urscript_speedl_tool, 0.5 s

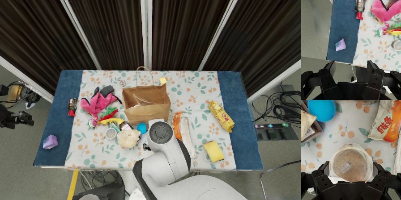R 25 796 103, 1 100 0, 99 -1 14, 78. L -494 579 158, -1 100 0, 99 1 15, 62. Camera 900, -2 92 40, 100 2 0

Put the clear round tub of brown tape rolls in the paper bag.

speedl(in_tool([0.000, 0.001, -0.002, 0.00, 0.00, 0.00]), a=5) # right
rq_move(141) # right
speedl(in_tool([0.000, 0.000, 0.000, 0.00, 0.00, 0.00]), a=5) # left
rq_move(71) # left
